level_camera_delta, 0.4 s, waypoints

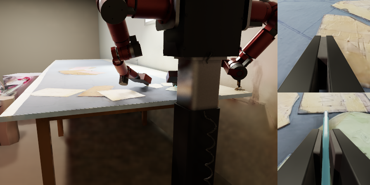R 251 241 1395, -7 59 80, 100 0 9, 7. L 62 253 1500, 54 47 70, 79 0 -61, 0. Camera 273, 0 21 98, 100 0 0

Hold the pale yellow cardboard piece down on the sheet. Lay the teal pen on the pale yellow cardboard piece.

R500467500500500500493 L500500500500500500500
